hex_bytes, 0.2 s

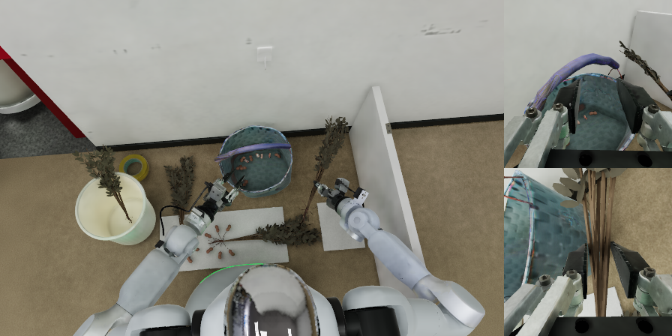R 229 1404 487, -37 65 67, 75 63 -20, 22. L -69 1231 460, 56 19 81, 82 3 -57, 36. Camera 1636, -2 93 37, 100 2 0

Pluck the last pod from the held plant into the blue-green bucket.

763A118A26CE68E59AFFF85B8177918008008009E7
